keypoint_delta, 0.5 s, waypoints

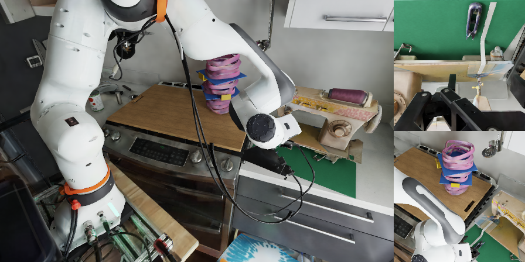R 296 502 617, 43 64 63, -83 0 56, 71. Camera 646, -1 59 81, 100 2 0

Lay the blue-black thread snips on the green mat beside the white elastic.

done
